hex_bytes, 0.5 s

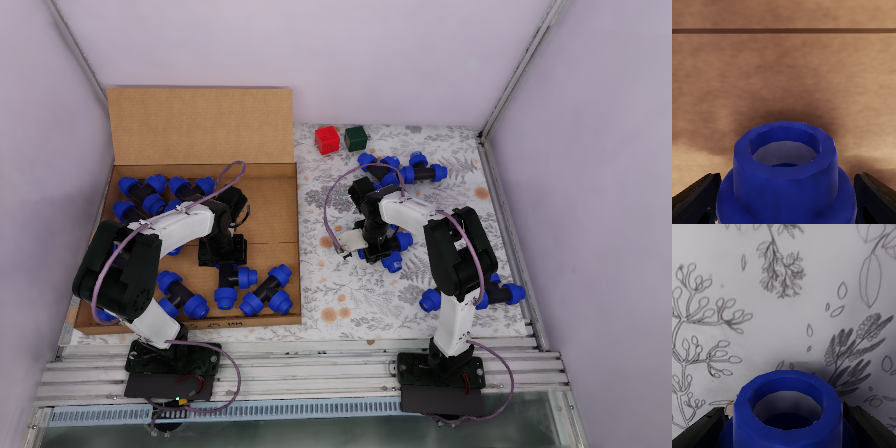R 155 964 473, 0 100 0, -34 0 94, 55. L -207 954 425, -1 100 1, 100 1 8, 63. Camera 989, 6 87 50, 100 -7 0

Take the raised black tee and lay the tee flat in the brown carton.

8C28DE56768B9B9A2992086B92F4155C18ED7E253F
